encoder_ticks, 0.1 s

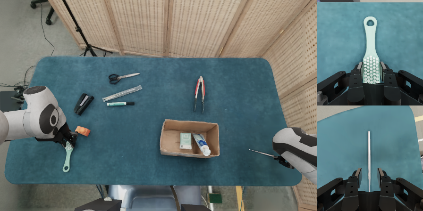R joints -33 10 -8 -145 3 155 14, 348 -554 73, 1 0 -100, -98 22 0, 30. L joints 14 18 7 -141 7 134 146, 335 406 23, -43 -3 -90, -7 100 0, 30. Camera 229 -33 852, 37 2 -93, 6 -100 0
1673,2159,1958,397,2088,3810,2205,30,2205,2251,2126,449,2131,3570,3707,30

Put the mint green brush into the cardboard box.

1673,2159,1958,397,2088,3810,2205,30,2203,2193,2125,441,2132,3522,3708,0
